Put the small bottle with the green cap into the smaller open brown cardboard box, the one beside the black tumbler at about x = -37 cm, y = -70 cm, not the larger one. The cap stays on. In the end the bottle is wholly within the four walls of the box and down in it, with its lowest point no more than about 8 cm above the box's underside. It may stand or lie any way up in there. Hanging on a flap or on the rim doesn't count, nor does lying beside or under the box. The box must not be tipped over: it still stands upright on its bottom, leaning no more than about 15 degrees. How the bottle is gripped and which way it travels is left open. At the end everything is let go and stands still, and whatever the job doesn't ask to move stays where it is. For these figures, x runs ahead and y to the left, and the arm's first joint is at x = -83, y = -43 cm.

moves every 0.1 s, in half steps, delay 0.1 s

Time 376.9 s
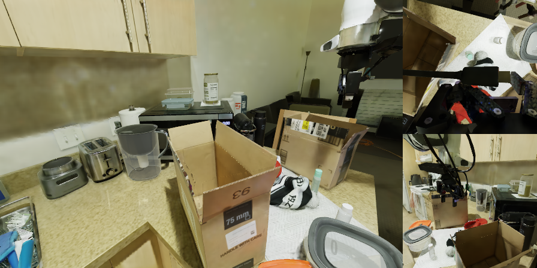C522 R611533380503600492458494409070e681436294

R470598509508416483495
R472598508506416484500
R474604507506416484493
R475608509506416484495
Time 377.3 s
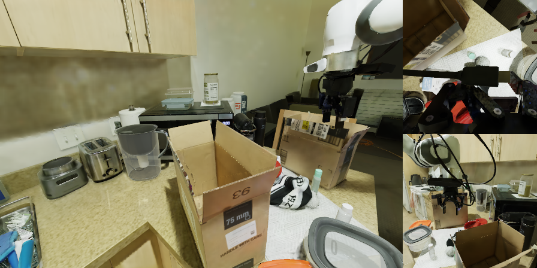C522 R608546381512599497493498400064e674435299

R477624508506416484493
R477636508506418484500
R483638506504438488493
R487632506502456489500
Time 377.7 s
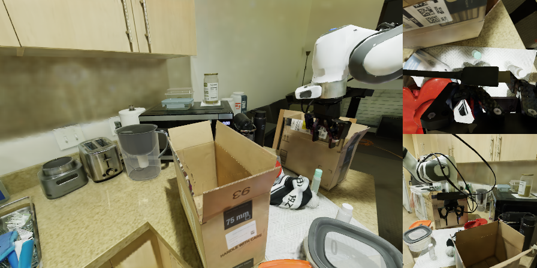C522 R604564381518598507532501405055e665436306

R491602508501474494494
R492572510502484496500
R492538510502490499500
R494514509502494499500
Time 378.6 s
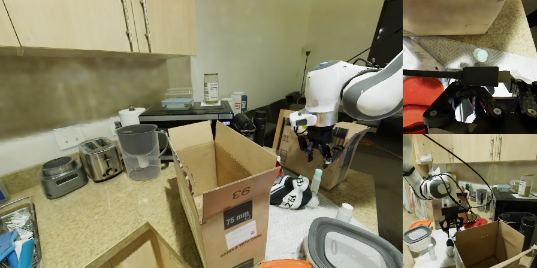C522 R603582381520598509544499410049e653439314

R497496507
R498498504
hold
hold
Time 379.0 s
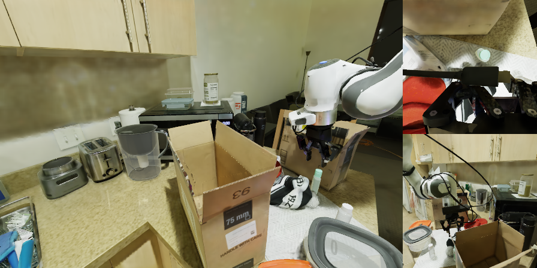C522 R603581382520597510546500411049e653439314

hold
R507506503
R513508506
R527524513
R544538521
R551558524
R552574522
R539572516
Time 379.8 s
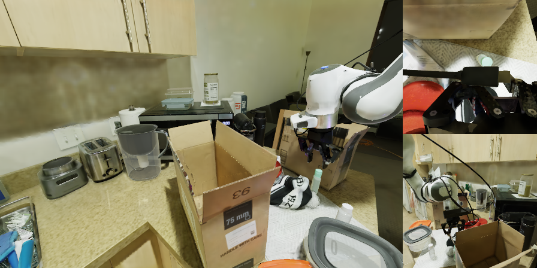C522 R607585384520597510546500411049e651440316

R527564509
R518548505
R513534506
R512520507
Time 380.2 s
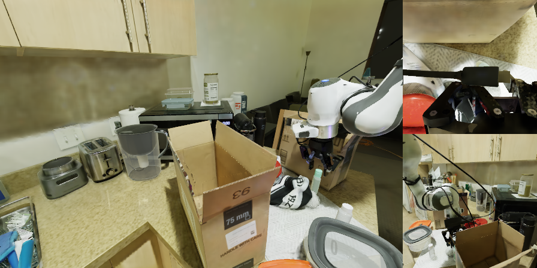C522 R610594385521597510546499411049e646443321

R512510507
R510504508
R510502508
R510502508
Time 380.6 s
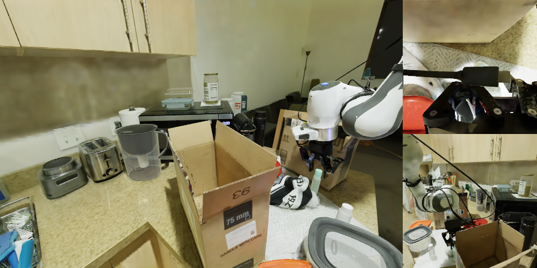C522 R610596385520597510546499411049e645443322

R510502508
R509502506
R507502503
hold
hold
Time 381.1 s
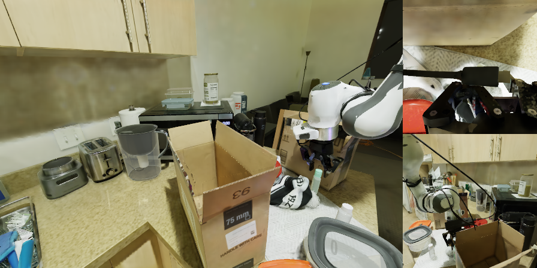C522 R611596387520597510545500411049e645443322

R500500496
R500500496
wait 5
R499498498500500500460
R499498498500500500460
R499498498500500500460
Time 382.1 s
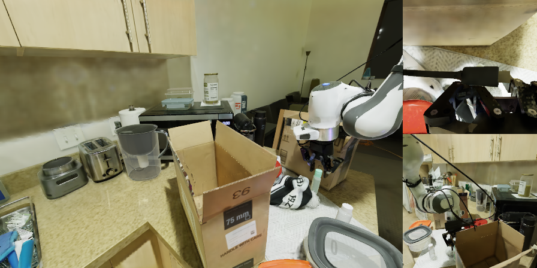C522 R612596386520597510546500411036e645444322

R499498498500500500464
R499498498500500500473
R499498498500500500477
R499498498500500500477
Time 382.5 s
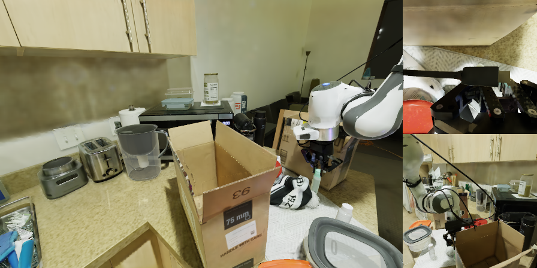C522 R611596386520597510546500411022e646443322

R499498498500500500477
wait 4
R499486498
R499472498
R499432498
R503398498
R507354496
R507324496
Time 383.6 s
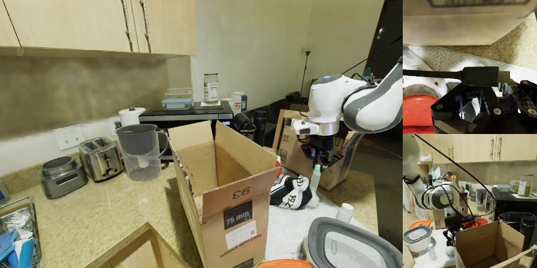C522 R611589387520597511545500411022e650441318

R507306496
R507300496498502501490
R508302497497514502490
R508308497493524504490
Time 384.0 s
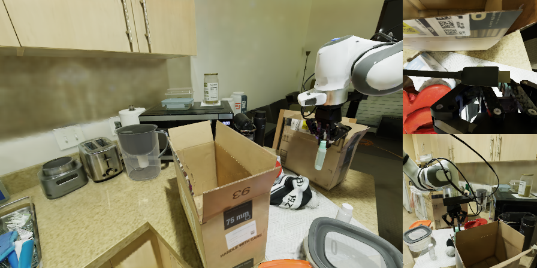C522 R612562388521597513544502410022e666436306

R509314506492536505490
R510320515493544507490
R518328536493552507490
R527336554493556507490
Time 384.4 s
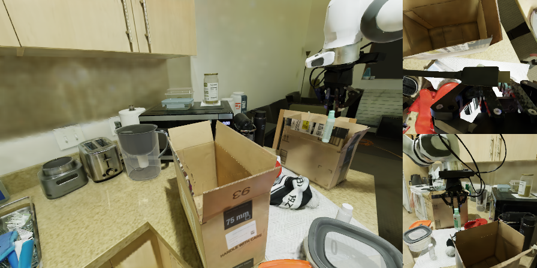C522 R614534390520597510530503405022e677435298

R543368586492556505490
R555396612492556505490
R564450637490552504490
R566494652488548503490
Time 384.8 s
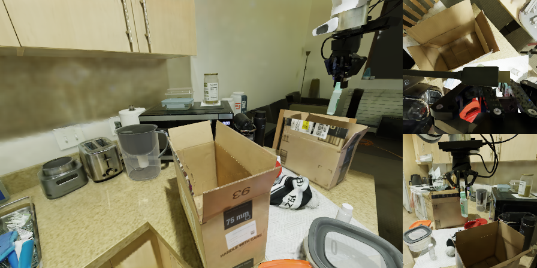C522 R624513402518598506504505400022e677436299

R557530646488536500490
R548548635488524500490
R526546607491510501490
R510536586494502502490
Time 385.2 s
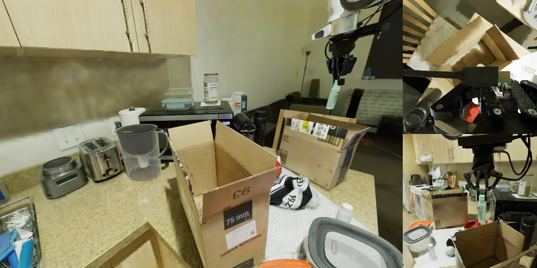C522 R636515420518598500485503401022e669436309

R496520557
R489508538496498505490
R486500526497498507490
R487498520497498507490
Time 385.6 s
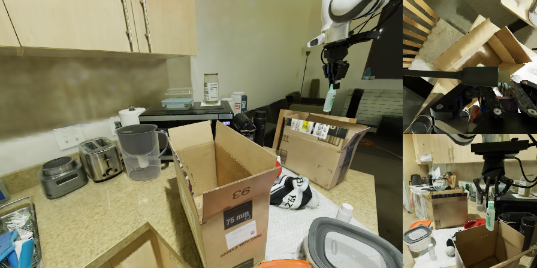C522 R638519426520598498484502401022e664437315

R487500517497498507490
R489502516497498507490
R492504514
R496504512
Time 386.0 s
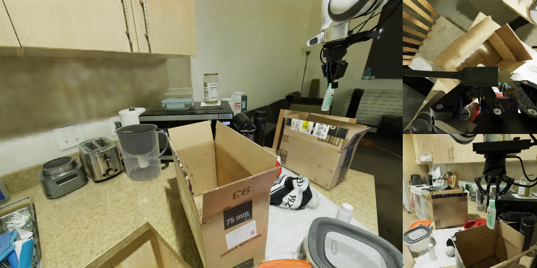C522 R637518428518598498484501401022e664438316

R497504507
R498502504
hold
hold
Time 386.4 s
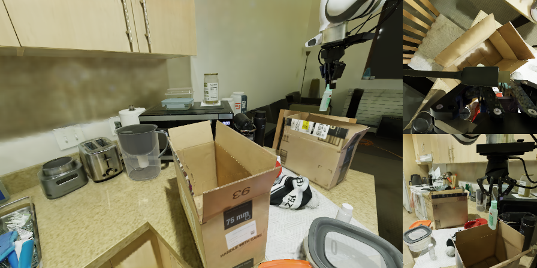C522 R636519429517599498484500401022e663438318

R500498496
R501498494
R501498494
R501498494
R501498494
R501498494
R501498494
R500508496
R501518497
R502546499
R500574500
R499612503500498500490
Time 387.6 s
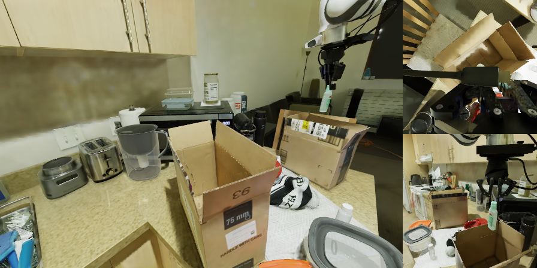C522 R636521429517598497485500401022e662438318

R499640506
R500658507
R502664506
R502664506
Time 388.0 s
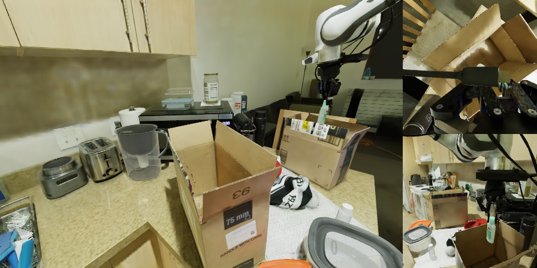C522 R636539429517598497485499401022e660440321

R502662506
R500660504
R499660506
R499656506
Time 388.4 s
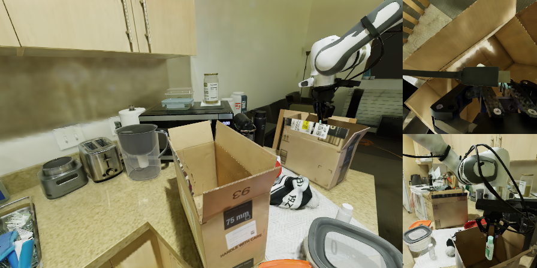C522 R637562429518598496485499401022e654443328

R499654506
R497632507
R497614507
R496584505
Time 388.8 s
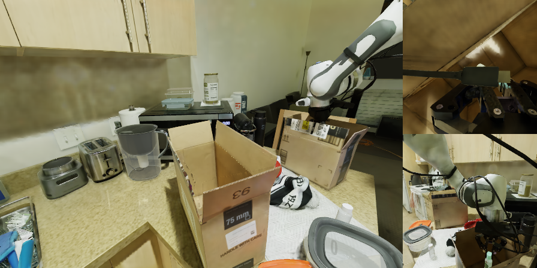C522 R637583429518598496485499401022e648449336

R494562506
R494544506
R494534506
R494524506
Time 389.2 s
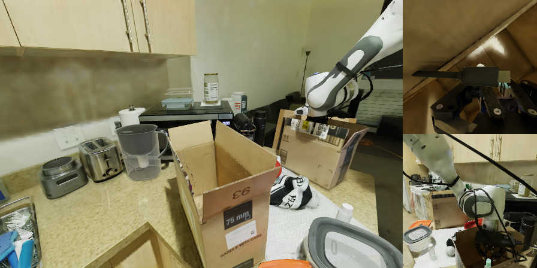C522 R637592429518598496485499401022e644453340

R494518506
R494514506
R494512506
R495510503
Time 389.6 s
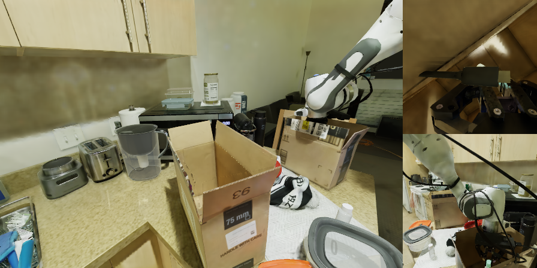C522 R637593429518598497485499401022e644454341

R497508502
R498504501
hold
hold
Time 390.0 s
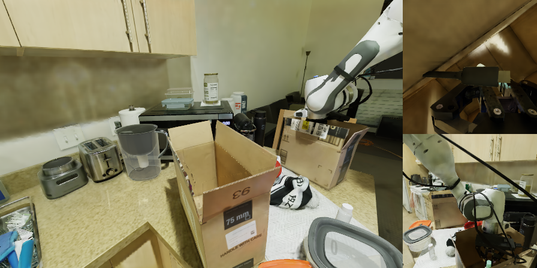C522 R636594429517598497485500401022e644454342

hold
hold
R500498500500500500528
R500498500500500500528
R500498500500500500528
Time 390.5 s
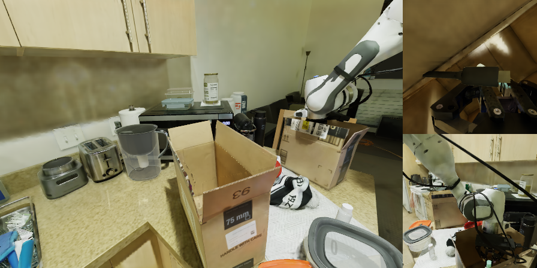C522 R636594429517598497485500401030e644454342

R502498499500500500520
R501500497500500500511
hold
hold
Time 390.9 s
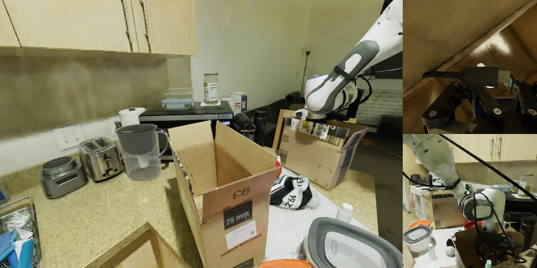C522 R636594430517598498485500401050e644454342

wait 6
R501490497
R501480497
R501452497
R501426497
R504386495
R506354491
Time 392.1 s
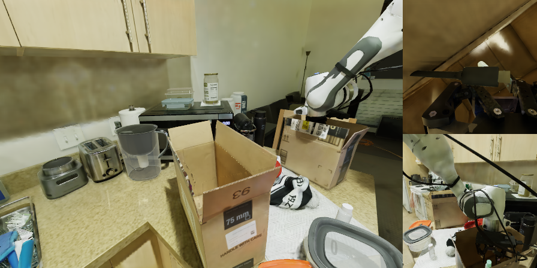C522 R635589430515599498485501401050e647451339

R511330491
R511318491498498494500
R510320489498500494500
R511328488497500492500
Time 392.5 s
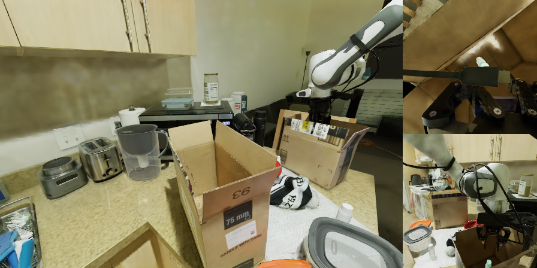C522 R635568431514599498486500401050e653445331

R512352490499502491500
R515374493499502491500
R513410494499504491500
R514438496498504489500
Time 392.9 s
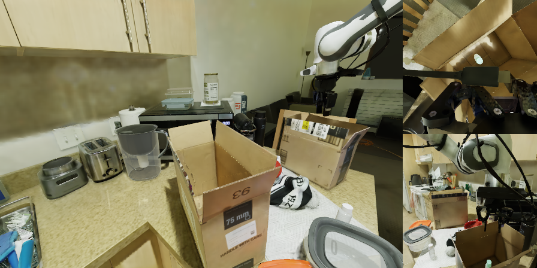C522 R635547430513599498487500401050e659440323

R515464498500504488500
R513480499500504488500
R513488499500504488500
R512490497498504489500
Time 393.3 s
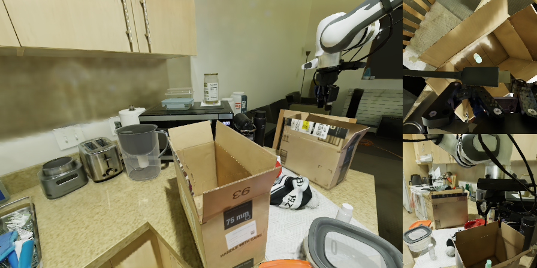C522 R635542430513599498487500401050e660440321

R515490498498504489500
R513488499500504488500
R510490501501504490500
R506492501501504494500
hold
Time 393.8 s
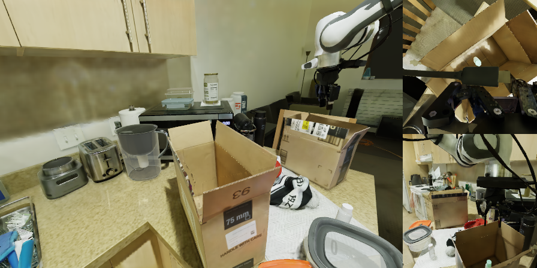C522 R636541429517599498486500401050e660440321

hold
hold
hold
hold
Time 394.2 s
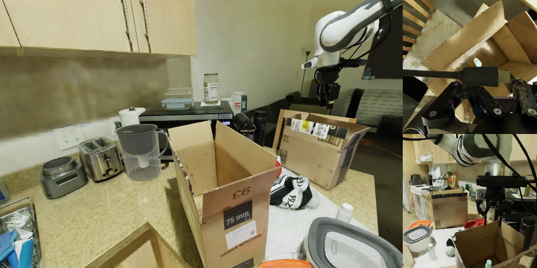C522 R637540429518598498485500401050e660440321

hold
hold
hold
hold
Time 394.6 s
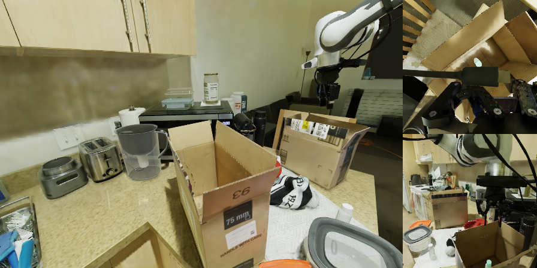C522 R637540429518598498485500401050e660440321

hold
hold
hold
hold
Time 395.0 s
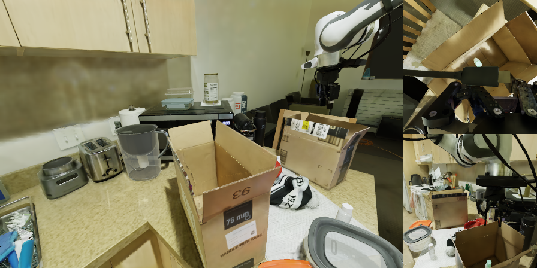C522 R637540429518598498485500401050e660440321

hold
hold
hold
hold
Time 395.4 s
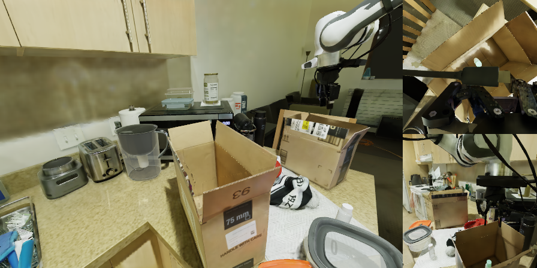C522 R637540429518598498485500401050e660440321

done
